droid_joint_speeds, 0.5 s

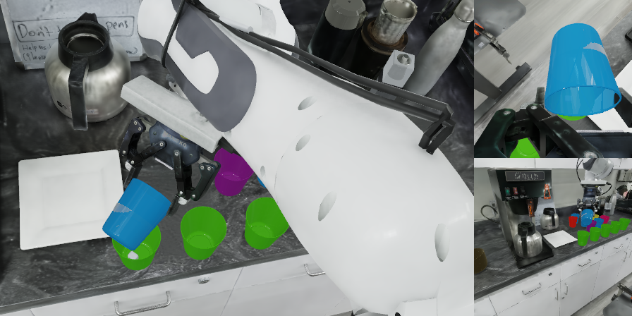R joints 2 18 -4 -99 26 87 37, 517 107 198, -43 44 -79, 72 70 0, 73. Camera 178 164 854, 49 -26 -83, -24 -96 15

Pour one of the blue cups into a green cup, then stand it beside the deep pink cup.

[0.02, -0.26, -0.06, -0.30, -0.43, 0.54, 0.04, 0.62]
